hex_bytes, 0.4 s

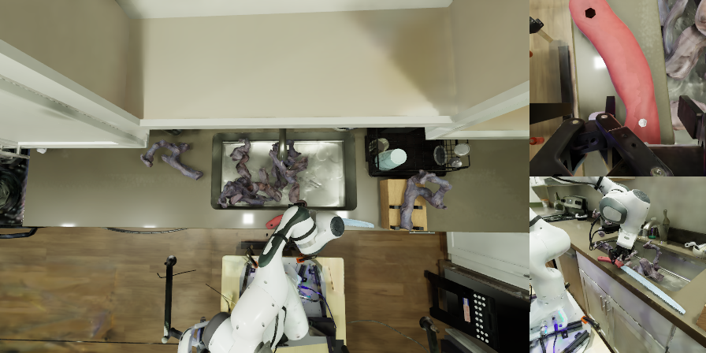R 62 1126 -83, -41 91 3, 9 1 100, 60. Camera 1150, -6 99 10, 100 6 0

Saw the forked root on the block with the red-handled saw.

8057FE80580080080050B
